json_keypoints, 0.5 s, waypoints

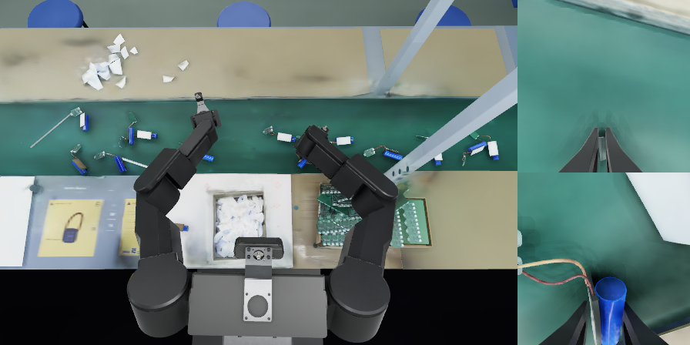R 471 -161 7, -11 9 -99, -60 -80 -1, 27. L 614 220 3, 40 13 -91, 31 -95 0, 6. Camera 53 -1 1164, 30 1 -95, 3 -100 0
{"right": {"points": [484.3, -171.9, 125.4, 485.1, -142.1, 6.8, 457.0, -179.6, 6.4]}, "left": {"points": [566.6, 204.6, 112.3, 618.1, 207.3, 3.2, 610.1, 231.9, 3.1]}}

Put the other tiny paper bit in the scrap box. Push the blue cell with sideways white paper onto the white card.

{"right": {"points": [490.0, -175.4, 173.0, 490.2, -147.2, 54.4, 464.4, -181.6, 53.9]}, "left": {"points": [553.0, 195.8, 147.5, 602.2, 200.1, 37.6, 596.0, 220.6, 37.7]}}
